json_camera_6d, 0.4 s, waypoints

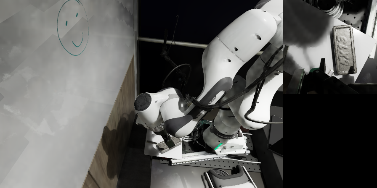R 128 211 842, 36 53 77, 35 68 -64, 88. Camera 936, 0 -67 -75
{"arm": {"position": [0.128, 0.211, 0.842], "rotation": [0.863, -0.502, -0.059, 0.353, 0.683, -0.640], "gripper": 0.088}}

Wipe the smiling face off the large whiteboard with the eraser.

{"arm": {"position": [0.120, 0.228, 0.851], "rotation": [0.825, -0.564, -0.027, 0.431, 0.661, -0.614], "gripper": 0.088}}
